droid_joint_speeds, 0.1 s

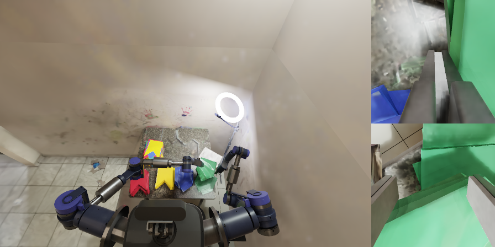R joints 118 -88 -59 -100 6 135 111, 401 -350 121, -11 27 -96, -86 45 22, 51. L joints 22 105 -4 -58 -50 66 -73, 458 -185 115, 27 -31 -91, -37 -91 20, 0. Camera -96 -66 1356, 63 -1 -78, 1 -100 2

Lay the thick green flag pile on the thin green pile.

[-0.16, -0.05, 0.02, -0.16, 0.03, 0.00, -0.01, 0.45, 0.07, -0.01, 0.05, -0.14, 0.10, 0.03, -0.15, 1.00]
